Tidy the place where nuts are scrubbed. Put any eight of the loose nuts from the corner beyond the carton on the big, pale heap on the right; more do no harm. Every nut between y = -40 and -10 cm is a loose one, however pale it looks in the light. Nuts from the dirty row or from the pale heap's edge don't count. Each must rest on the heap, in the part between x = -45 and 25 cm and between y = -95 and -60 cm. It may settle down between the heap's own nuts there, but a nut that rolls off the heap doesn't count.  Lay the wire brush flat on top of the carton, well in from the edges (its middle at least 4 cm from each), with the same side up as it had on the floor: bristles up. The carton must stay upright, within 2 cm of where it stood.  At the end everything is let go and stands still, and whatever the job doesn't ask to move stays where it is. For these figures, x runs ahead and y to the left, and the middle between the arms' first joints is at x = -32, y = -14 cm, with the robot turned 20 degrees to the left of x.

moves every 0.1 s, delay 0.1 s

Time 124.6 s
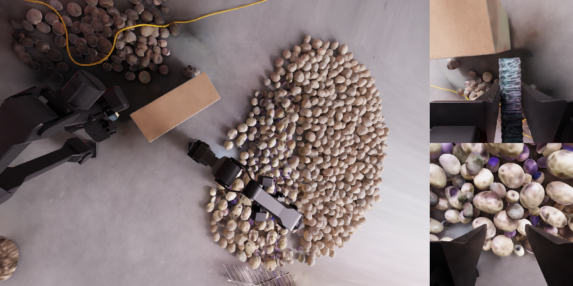C603 R587683189500600501482501402055 L449658275521596520413528459019

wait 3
L502500501500498499490
L504499501499495499490
L506499502498492498490
L508498503497491498490
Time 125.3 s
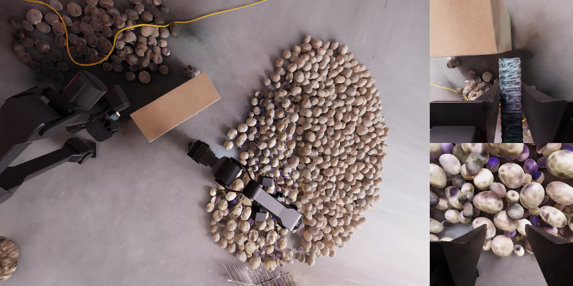C603 R587683189500600501482501402055 L450658275521596520415528455019

L510498503496489497490
L512498504496487497490
L514499504496485497490
L516499504495483496490
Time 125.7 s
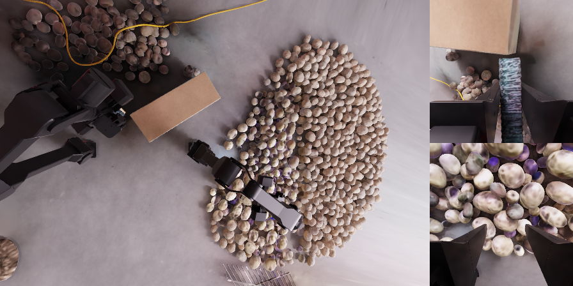C603 R587683189500600501482501402055 L454658276521596519425528440019

L517499504495482496490
L518499504494481496490
L520499504494480496490
L521500504494479496490
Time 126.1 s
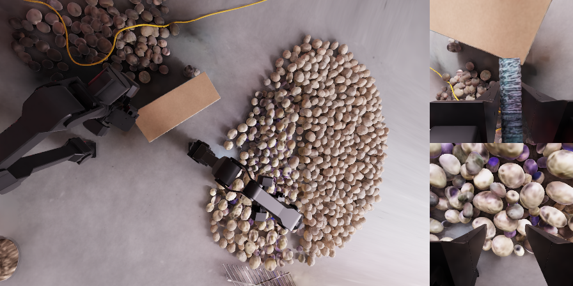C603 R587683189500600501482501402055 L461658277520596517444526422019

L522501504494479496490
L523502503494479496490
L523502502493478496490
L523503501493477496490
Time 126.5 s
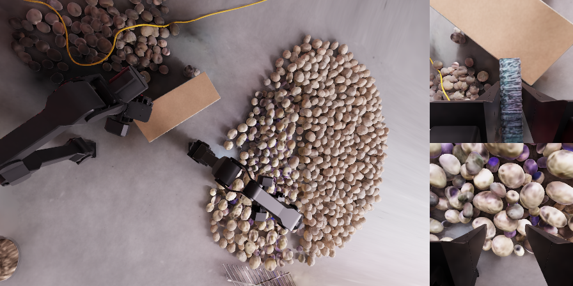C603 R587683189500600501482501402055 L470658278520597516471521407019

L523503500494477496490
L523504500494478497490
L523505500494479497490
L523505499494480497490
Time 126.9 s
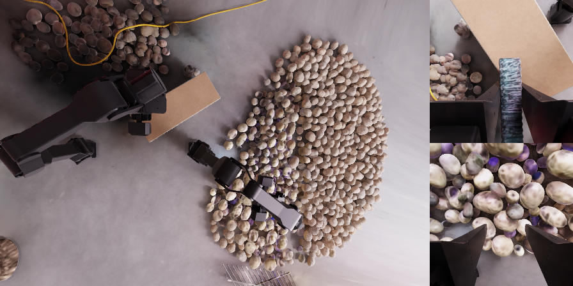C603 R587683189500600501482501402055 L479660278519597514502513401019

L521505499495480497490
L520505498495481497490
L519506497495482498490
L518506498496484498490
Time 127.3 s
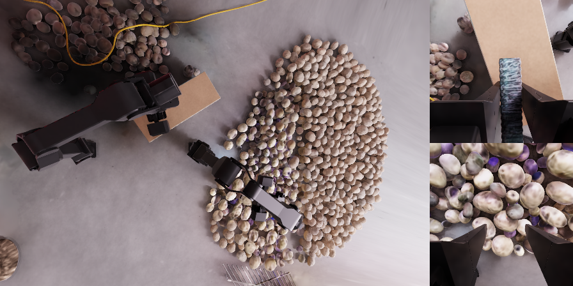C603 R587683189500600501483501402055 L487663277518598512529507405019

L516506497496485498490
L514504498497487498490
L512504498497489499490
L509504498498492499490
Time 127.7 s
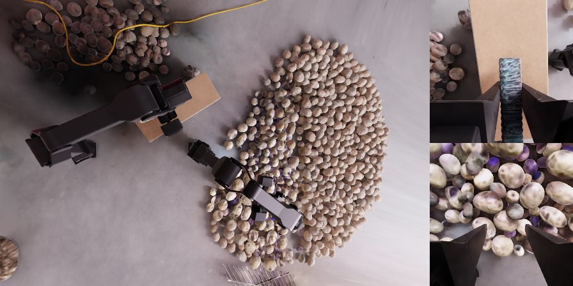C603 R587683189500600501483501402055 L493665276517598511548502412019

L507503499499494499490
L504501499499497500490
L502500499
hold
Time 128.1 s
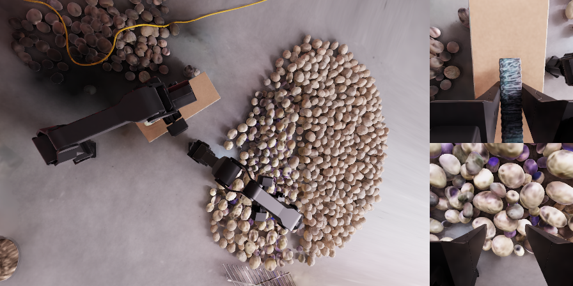C603 R587683189500600501483501402055 L496666275517598511554500416019

hold
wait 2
L500501500
L500503500
L500504500
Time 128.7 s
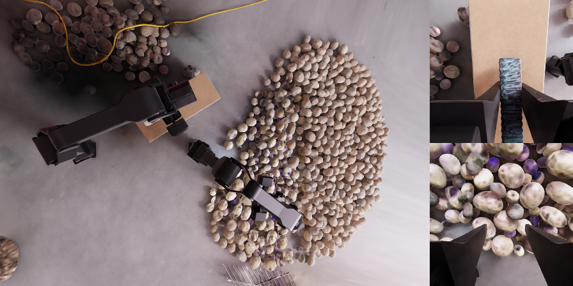C603 R587683189500600501483501402055 L496666275517598511554500416019

L500505500
L501504500
L501504500
L500504500
